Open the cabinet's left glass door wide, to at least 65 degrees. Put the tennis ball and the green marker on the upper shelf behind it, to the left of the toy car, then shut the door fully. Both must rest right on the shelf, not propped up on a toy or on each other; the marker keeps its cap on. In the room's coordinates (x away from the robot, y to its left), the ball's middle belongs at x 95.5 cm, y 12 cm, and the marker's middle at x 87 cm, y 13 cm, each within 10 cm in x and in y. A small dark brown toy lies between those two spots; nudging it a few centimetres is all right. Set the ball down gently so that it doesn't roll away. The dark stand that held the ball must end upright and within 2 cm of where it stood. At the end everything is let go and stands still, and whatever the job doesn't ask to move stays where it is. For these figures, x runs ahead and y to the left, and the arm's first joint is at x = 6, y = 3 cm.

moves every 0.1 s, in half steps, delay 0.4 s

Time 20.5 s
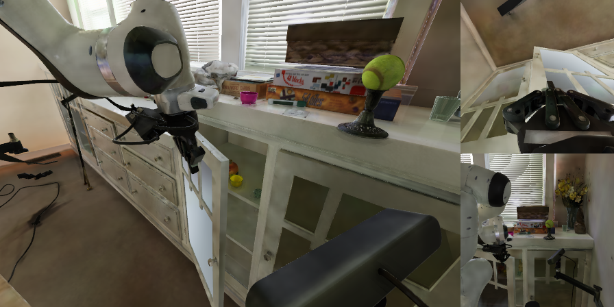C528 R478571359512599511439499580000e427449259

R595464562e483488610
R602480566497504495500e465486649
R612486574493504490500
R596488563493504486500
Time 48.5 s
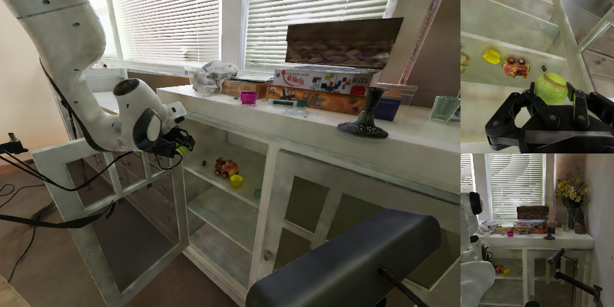C528 R457588426522576562406500534064e417467319

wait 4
R503522515503500501490
R506548530504500499490
R510572547506498498490
R508570545506498498490
R510582554507500500490
R510586558508500502490
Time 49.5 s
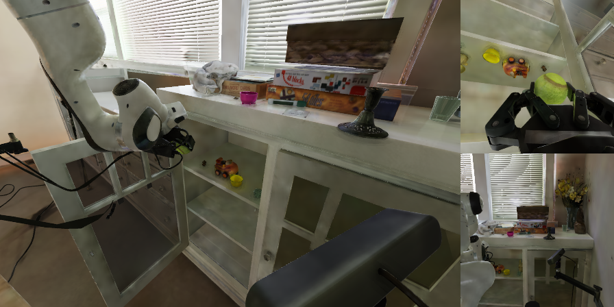C528 R457589427522575562406500534064e417468320

R512590564508500502490
R511570553508500502490
R514572556508500502490
R516574559509500503490
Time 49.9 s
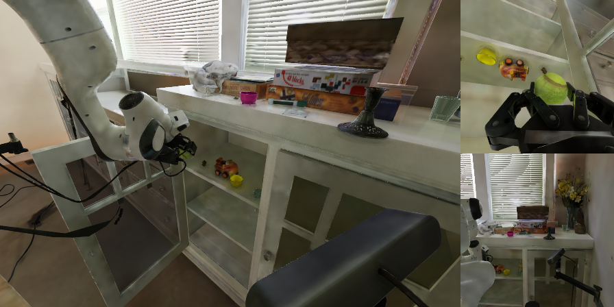C528 R457597431523574563405502533064e417475327

R516582567509502503490
R514566553509502503490
R517556565509502503490
R521546578509502503490
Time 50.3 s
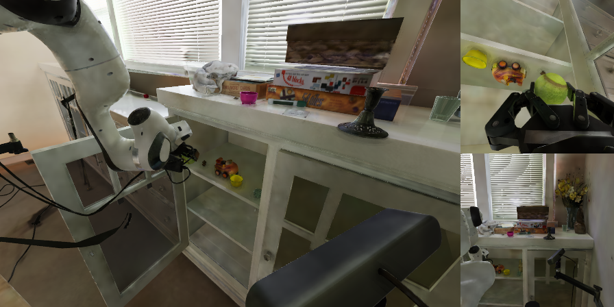C528 R459607438524572565405503531064e418486334

R525538587508502504490
R530530595508502504490
R536524601506502506490
R536520596506502506490
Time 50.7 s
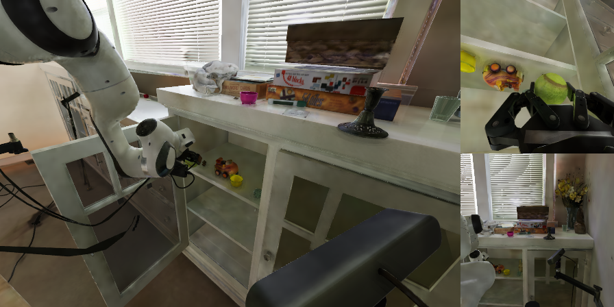C528 R460615445524570567405503531064e420496339

R537518598505502504490
R538518600505502504490
R536518596507500503490
R537520598507500503490
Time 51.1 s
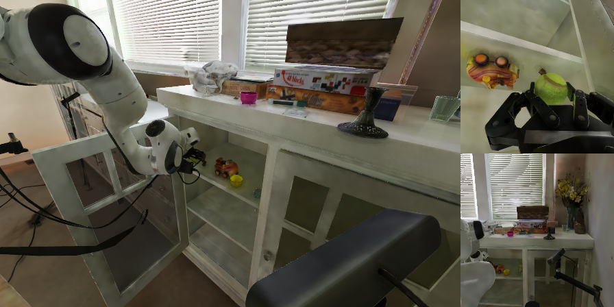C528 R463617456524568569405502531064e421504342

R540522596507500503490
R542522587506500501490
R539520568506500501490
R532534544
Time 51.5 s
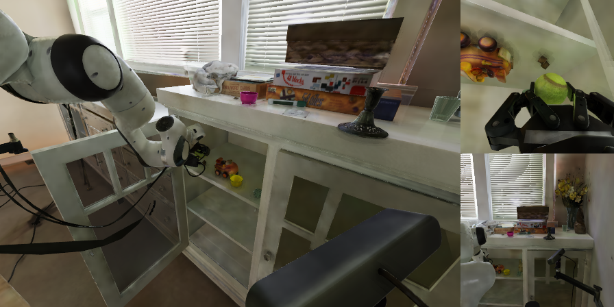C528 R467616471524567570405501532064e424514344

R526546524
R522552512
R521548505
R521540503
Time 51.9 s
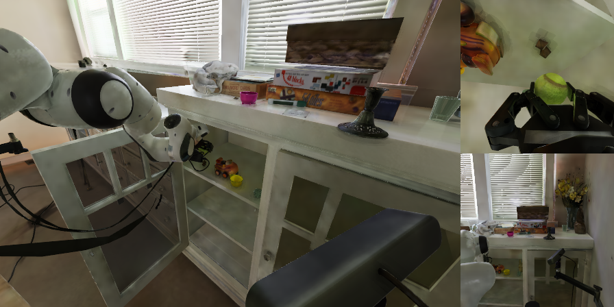C528 R469617481524567570405501531064e426525344

R522534500
R523530499
R523530499
R522532497
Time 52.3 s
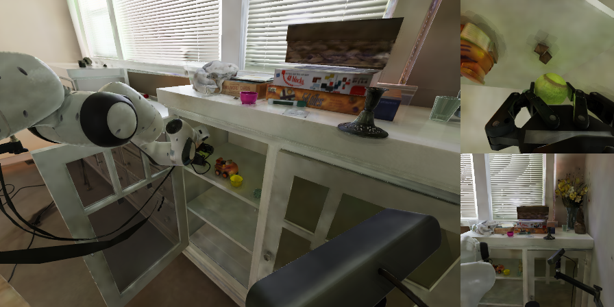C528 R470622484524566571405501531064e427534344

R522530497
R521526495
R521520495
R521516495
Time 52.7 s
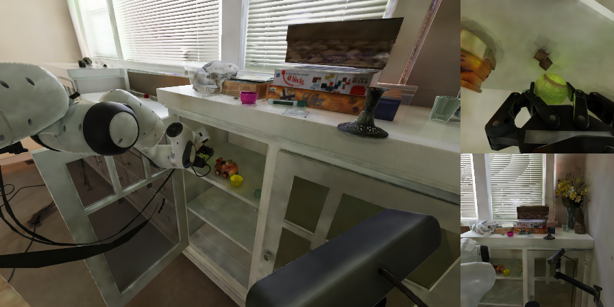C528 R470625485524566572405501531064e427539343

R523512494
R523512494
R521512495
R515510497
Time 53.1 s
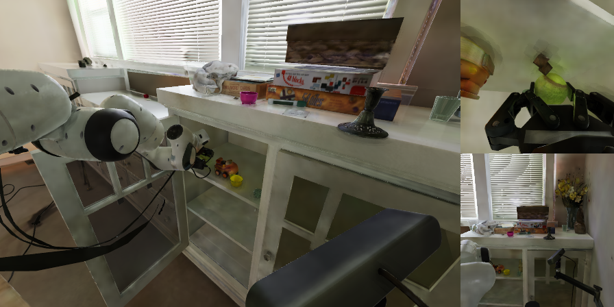C528 R470627485524565572405501531064e427542343

R504506499
R497502502
R492500503
R493500500
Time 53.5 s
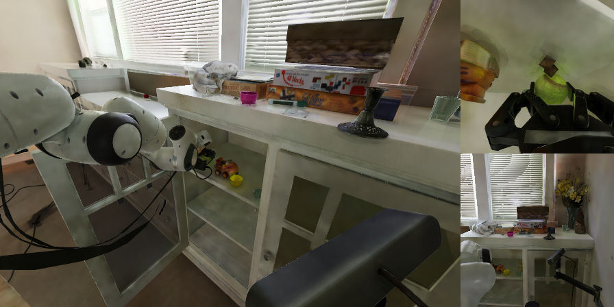C528 R472628484524566571405500532064e428543342

R494500499
hold
hold
R499500498500502500514
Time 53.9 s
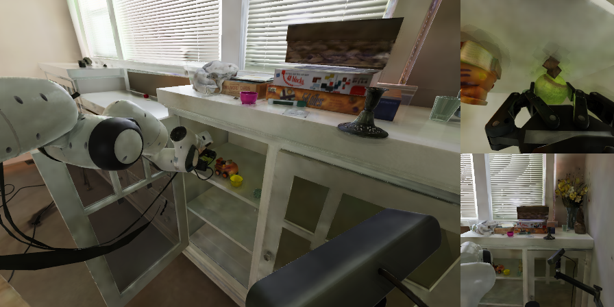C528 R473628484524565572405500532064e429545342

R499500498500502500512
R499500498500502500512
R499500498500502500508
hold
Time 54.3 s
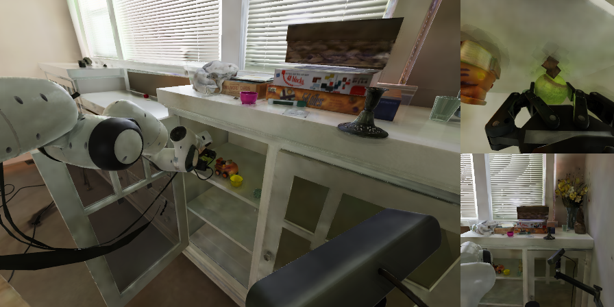C528 R473628484524565572405500531064e429545342

hold
R502502496
R502502496
hold
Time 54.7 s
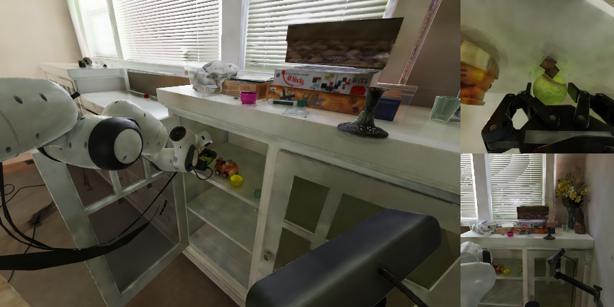C528 R472628485524565572405500532076e428545342

hold
hold
R493476483
R488456467
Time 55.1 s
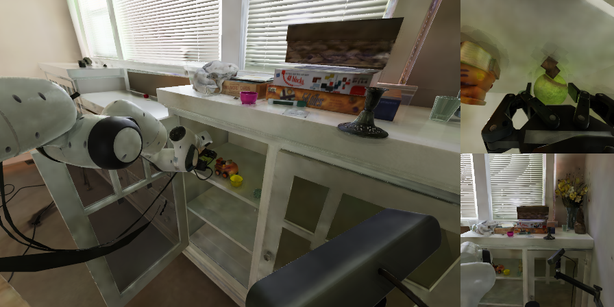C528 R473629484525565572405501532076e428545342

R482440445
R477430426493500504500
R470442405491502504500
R464462389487502506500
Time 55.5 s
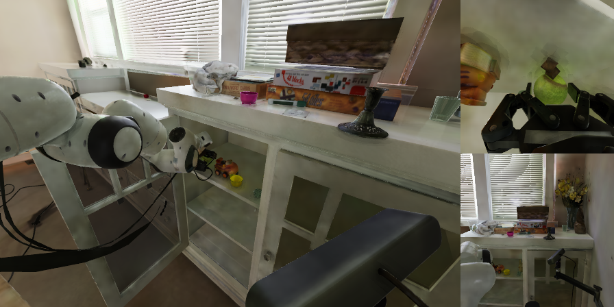C528 R472628484525564573405500532076e428543342

R460480380486500504500
R457494375486500504500
R458498376488500503500
R458498381488500503500
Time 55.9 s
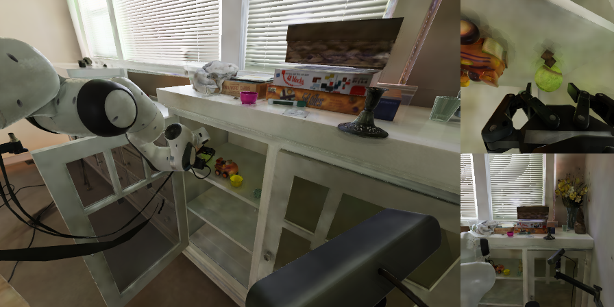C528 R471620477525563574405500532076e427527344

R466494410489500502500
R466480414488498503500
R467468416485498503500
R465460408483496504500
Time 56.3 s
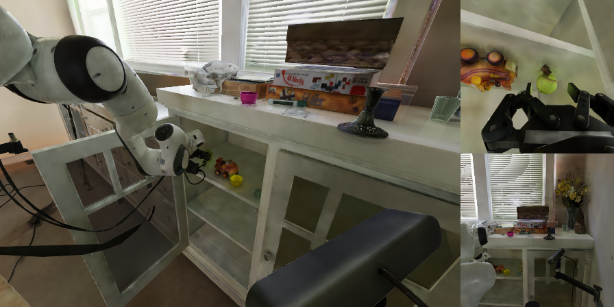C528 R466620462524566572405499532076e426511343

R467462426485494503500
R462440412478488503500
R456422399472484505500
R457400386466482506500
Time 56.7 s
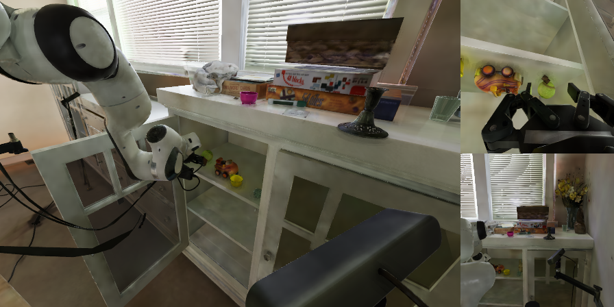C528 R463619449523569568406499533076e425502340

R461380374463484510500
R469400403473486506460
R476388410477492506460
R481384414480498506460
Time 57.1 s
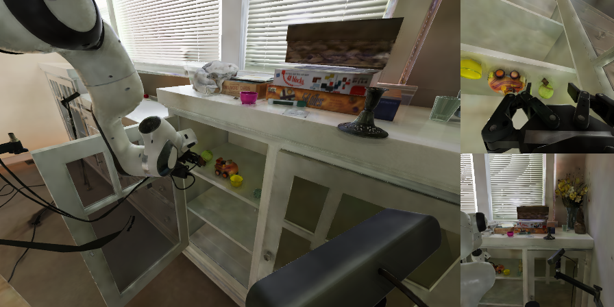C528 R460613438520575562405499532076e424489334

R489370426484510508470
R500350432489522509487
R514340445497536509492
R516340456501544509500
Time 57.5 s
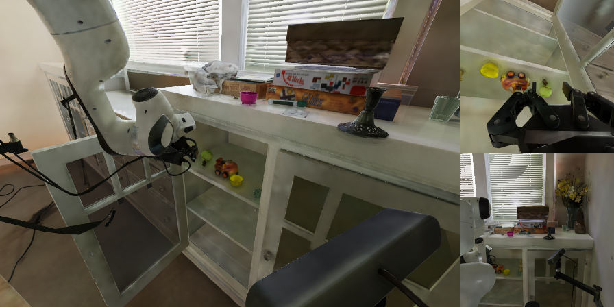C528 R459599424516584552405498532049e426470319

R519344463504546509500
R516348470506546508500
R520350472506546506500
R525350473506548506500
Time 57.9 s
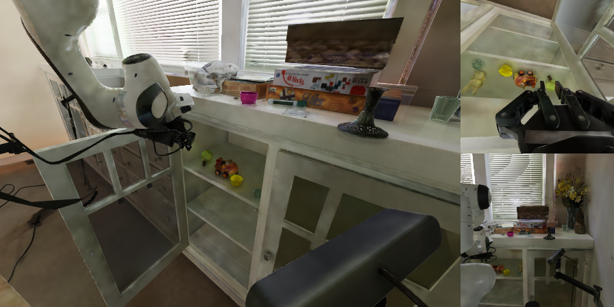C528 R461580415518587546411495545027e422457303

R529348475506548506500
R533344480505548504500
R542344487506548501500
R549348491507548500500
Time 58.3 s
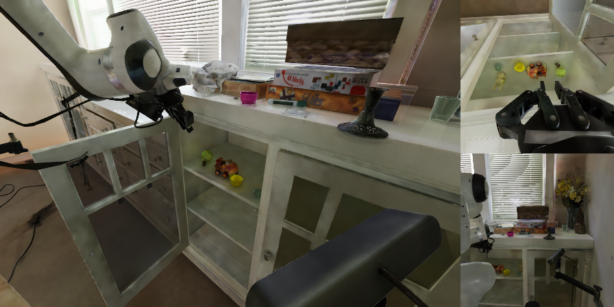C528 R465560410525587543426488567027e416450288

R563364494508548497500
R577376496507548496500
R589400500507546493500
R597418505508542490500
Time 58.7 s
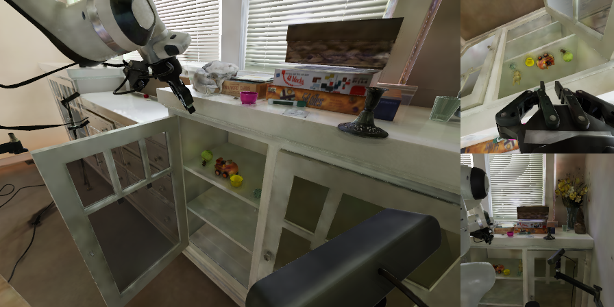C528 R470541404531587539448482584027e413447276

R587436511506534491500
R590452516505532489500
R595462523504530488500
R603468527505530487500
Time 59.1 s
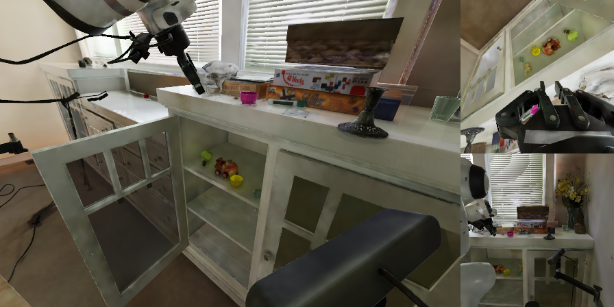C528 R480526401539585534472476593027e412447272

R609474530505530487500
R613476532505532487500
R616476533505532487500
R590476533502522489500
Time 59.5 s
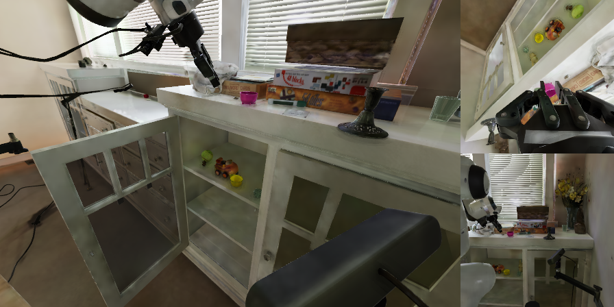C528 R490521398546583530487472595027e412447272

R589476532501522487500
R595474530501524487500
R603474527503526486500
R588474527502520489500
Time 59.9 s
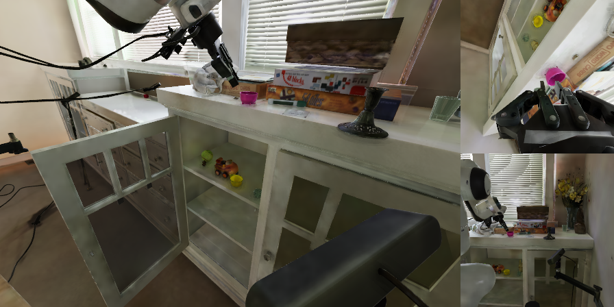C528 R506520398554580525505468594027e416448279

R582478529502518489500
R572478529501516490500
R567478527499514488500
R559476528499512488500
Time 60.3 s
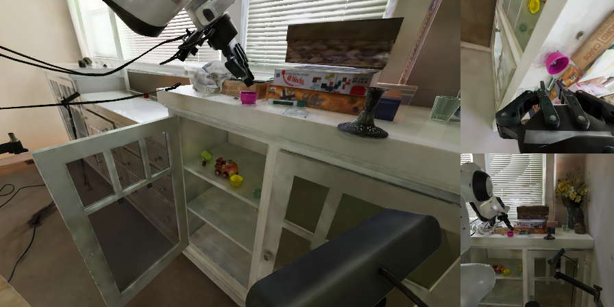C528 R517520398559578520516465592027e419450284

R554478526498510489500
R547478526499508491500
R543478524499506491500
R541480525499506491500
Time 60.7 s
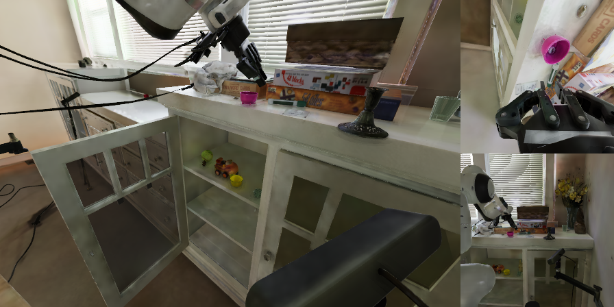C528 R525519398562577517523462590027e422451288

R540480524497506492500
R538480525496506491500
R534480525496504491500
R527482525497502492500
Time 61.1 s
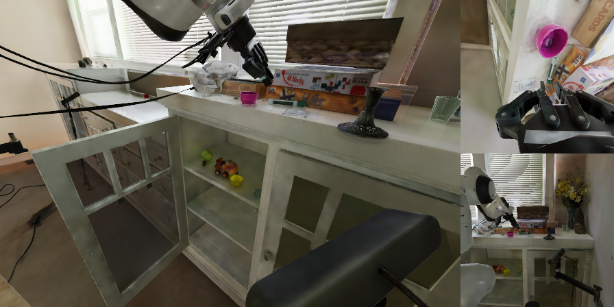C528 R530519399564576514528460587027e424453291

R521482524496500493500
R520482523496498493500
R517482522496498493500
R517482522496498493500
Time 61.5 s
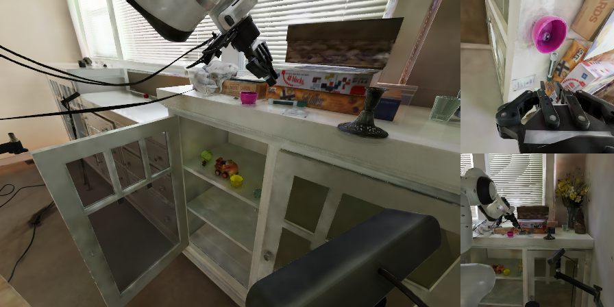C528 R532519399565575513530459586027e425453292

R516482523496498493500
R512484521
R507486514
R503490508
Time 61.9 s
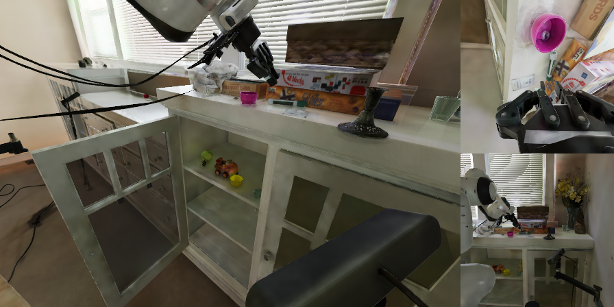C528 R533519399565575512530459586027e425454293

R500494500
R498496497
R497500495
R497500495
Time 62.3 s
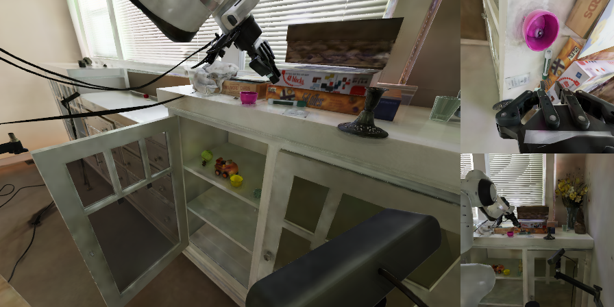C528 R535517402567573511529460587027e426455296

R495500496
R495500496
R495500496
R495500496
R495500496
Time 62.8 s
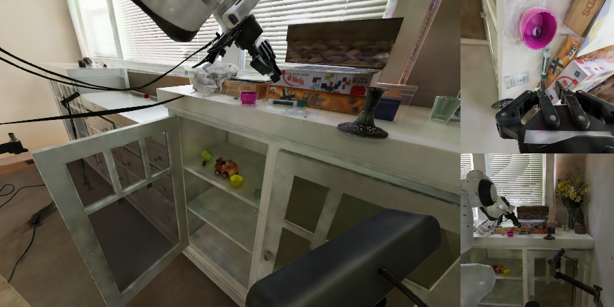C528 R536517402568573511529460587027e426455296

R495500496
R508526504498500504500
R521546513494500506500
R529562519494500509500
R527558523496502508500
R526556531500502507500
R519548535502500506500
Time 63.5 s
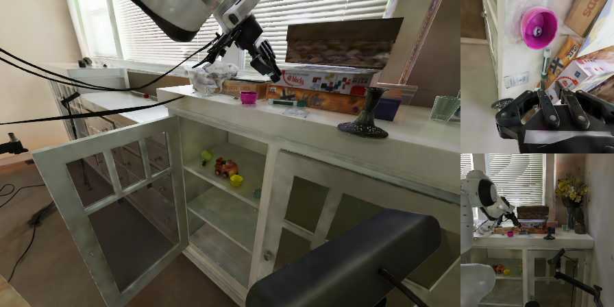C528 R536517402567573511528461588027e427455296

R515542536503500505500
R512538535506500506500
R512528533506500506500
R511524531508502504500
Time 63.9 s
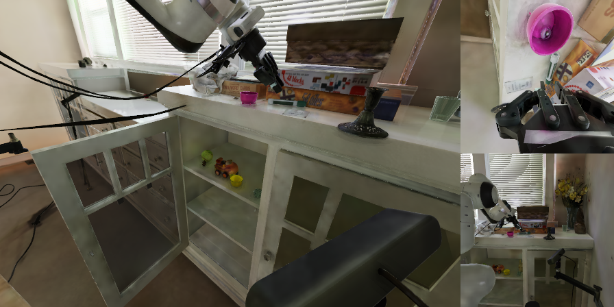C528 R538525402566574507529465589027e429458300

R511524531508502504500
R510522529508502504500
R510524529508502504500
R510524529508502504500
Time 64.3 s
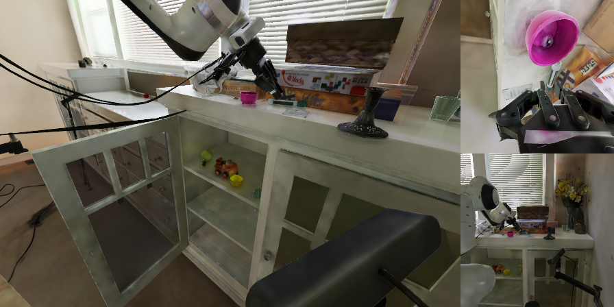C528 R539529403566575507529467590027e430459302

R510522529509504503500
R511518527509504503500
R510514525509504503500
R508510523509504503500
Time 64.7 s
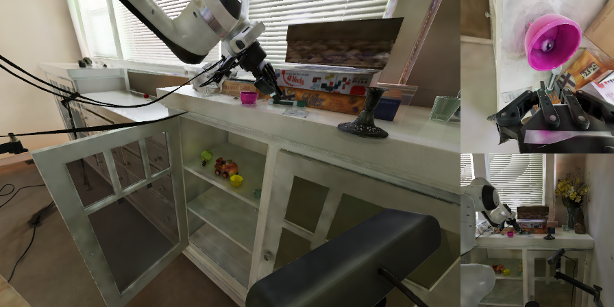C528 R539531404566575507528467590027e431460303

R508508523509504503500
R510508522509504503500
R509510520507504503500
R507508514
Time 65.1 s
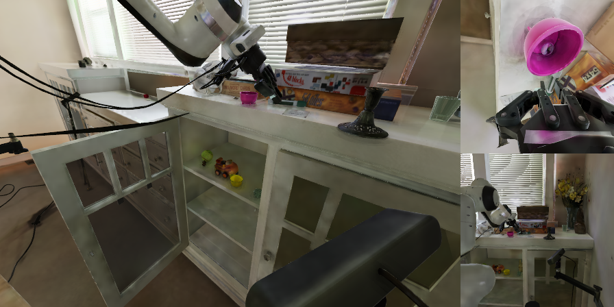C528 R539533405565575507528467590027e431461304

R506506508
hold
hold
R498496494
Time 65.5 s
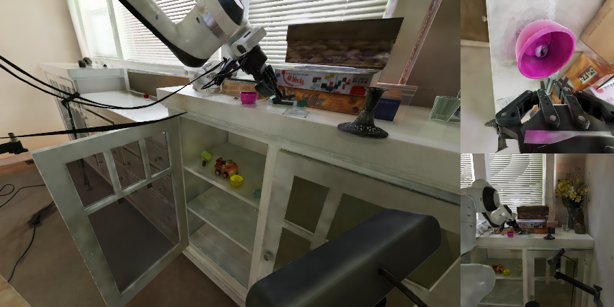C528 R540533407565576508530465589027e432462305

R498498494
R497498495
R497498495
R495498496
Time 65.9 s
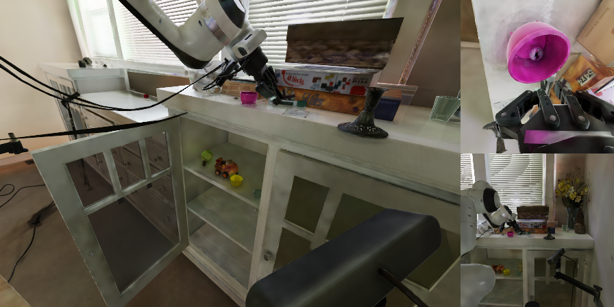C528 R541534408565576509530464588027e433463306

R495498496
R495498496
R495498496
R496502501500500500494
R497506502500500500494
R497506502500500500494
R497506502
R498506501
R498506501
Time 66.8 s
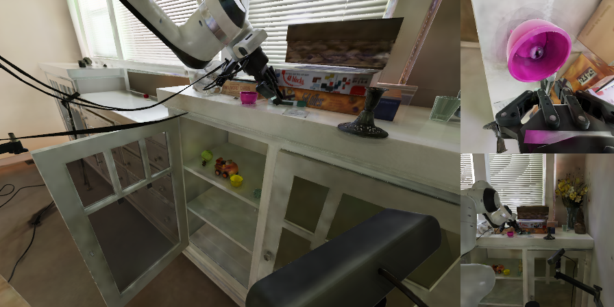C528 R541534408565576509530464588024e433463306

R497506499500500500479
R497506499500500500479
R499506498500500500480
R499506498500500500484
R499506498500500500484
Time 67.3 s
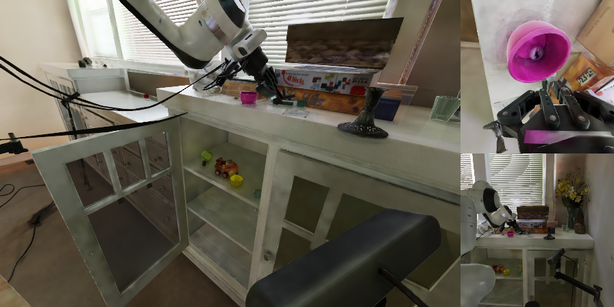C528 R541534408565576509530464588021e433463306

R499506498500500500484
R499506498
R499506498
R499506498
R499506498
R492492491
R487476485
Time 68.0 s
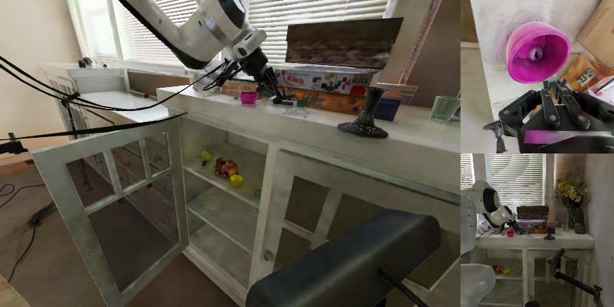C528 R541534409565576509530464588016e433463306

R473444467496498501490
R459412450494496502490
R453384445483490504490
R452370446471484507490
R460398459477484508490
R471432478486488507490
R486462493493492504490
R493480497495494503490
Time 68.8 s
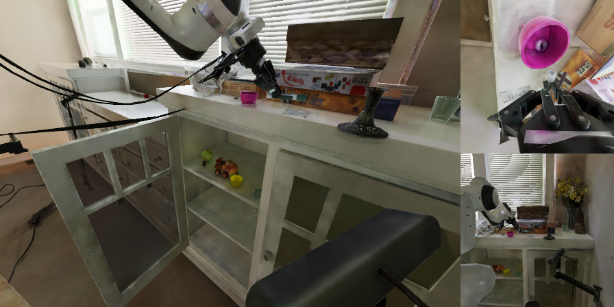C528 R539529405565576508530465589016e430460303

R494484499495496503490
R496480501495496503490
R497480499
R501478502
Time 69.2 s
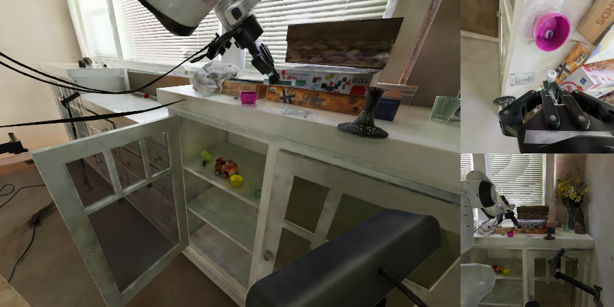C528 R534518400563578505526473593016e427456298

R503482501
R504488499
R503496498
hold
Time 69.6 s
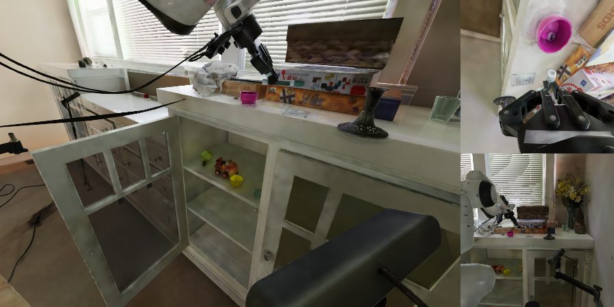C528 R533518400561579504525476594016e427456298

hold
hold
hold
hold
